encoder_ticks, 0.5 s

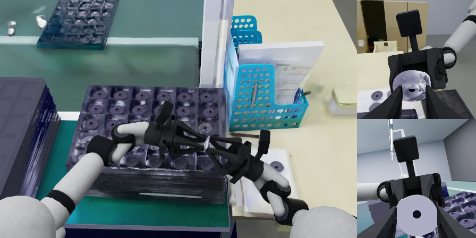R joints -8 45 -41 -88 69 -34 -66, 437 -70 262, 27 87 40, 95 -20 -22, 39. L joints -13 24 -26 -88 26 -6 -79, 441 -41 265, -20 -98 -1, -98 20 3, 23. Camera -46 -13 949, 63 3 -77, 4 -100 -1
1954,2557,1586,1046,2833,1659,1292,39,1895,2320,1755,1046,2349,1983,1145,23

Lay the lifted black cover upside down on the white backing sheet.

1866,2818,1537,957,2751,1744,1401,34,1804,2558,1753,901,2278,2107,1187,27
